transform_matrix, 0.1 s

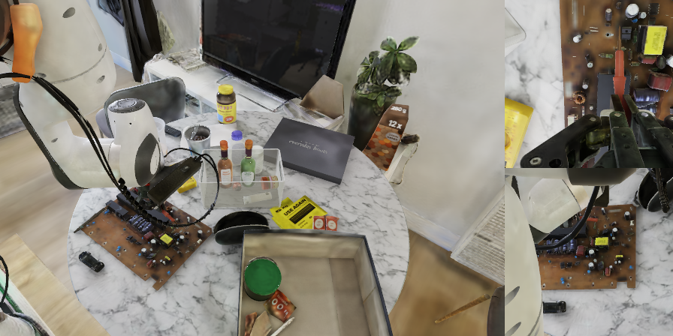R 424 47 88, 5 5 -100, -100 -4 -6, 7. Camera 133 -471 745, 60 42 -68, 59 -80 3
matrix: 0.046 -0.998 0.053 0.424 -0.998 -0.043 0.050 0.047 -0.047 -0.055 -0.997 0.088; gripper: 0.007

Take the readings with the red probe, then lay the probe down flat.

matrix: 0.028 -0.999 0.044 0.389 -0.992 -0.033 -0.123 0.069 0.124 -0.040 -0.991 0.094; gripper: 0.000
